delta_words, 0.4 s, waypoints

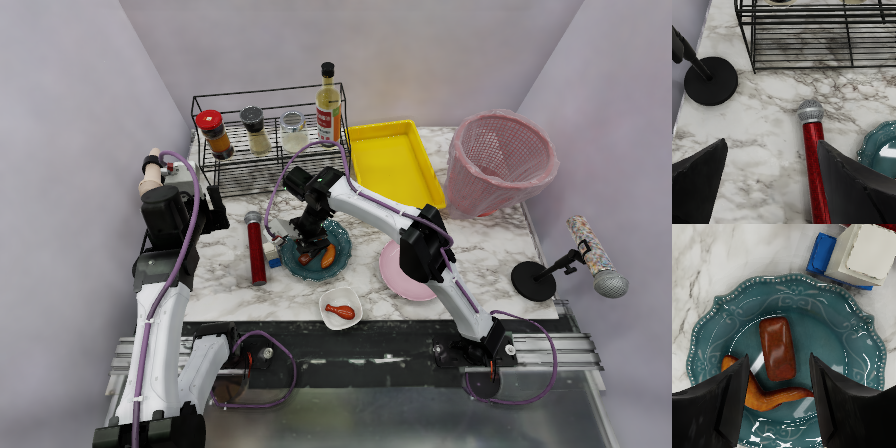R -82 784 371, -43 83 -35, -61 2 79, 53. L -303 623 394, -12 44 89, 99 0 14, 72. Camera 852, 0 87 49, 100 0 0

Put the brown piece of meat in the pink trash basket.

R right 6 down 47 near 2 tipright 1 open 1 L right 0 tipaway 0 open 1
